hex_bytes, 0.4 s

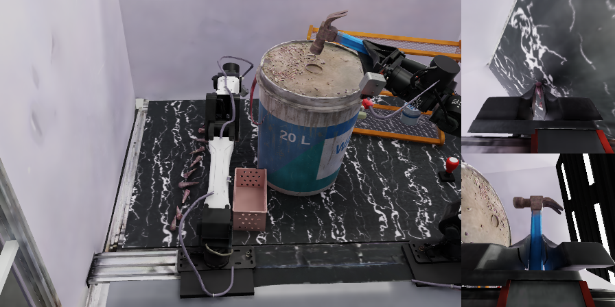R 307 516 979, -77 -28 57, 24 -96 -15, 25. L -69 976 1347, -25 82 52, 71 52 -48, 14. Camera 997, 0 65 76, 100 0 0

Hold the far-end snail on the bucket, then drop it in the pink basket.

8927CE7D67C47F4868FFF88D687222799936502FFF
